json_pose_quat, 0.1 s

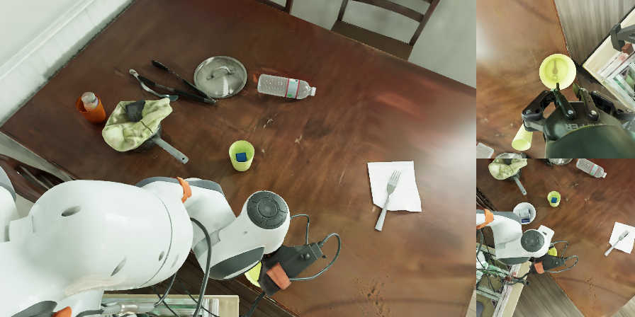R 356 171 115, 0 -3 -100, -79 -61 2, 36. Camera 317 -4 1011, -1 45 -89, 100 1 -1
{"arm": {"position": [0.356, 0.171, 0.115], "rotation": [0.014, 0.898, -0.441, 0.005], "gripper": 0.036}}

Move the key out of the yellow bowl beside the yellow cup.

{"arm": {"position": [0.389, 0.168, 0.079], "rotation": [0.001, 0.904, -0.428, 0.000], "gripper": 0.037}}
